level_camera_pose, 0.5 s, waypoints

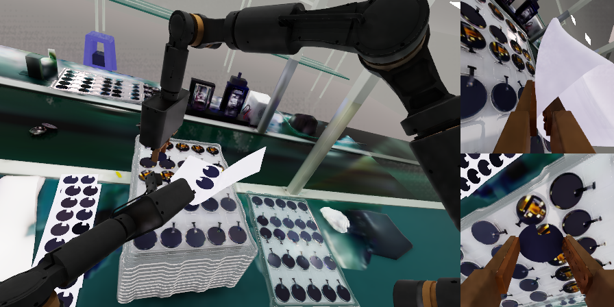R -70 341 439, 0 100 0, 20 0 98, 34. L 5 341 337, 46 21 87, 57 -82 -10, 3. Base. Head -40 41. Camera 577, 18 54 82, 95 -31 0
R482585360500600500520500598034 L501585334546521587557418490003 B500500500 E500500

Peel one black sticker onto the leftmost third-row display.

R478598358500600499518501598031 L501585334545521587557418490000
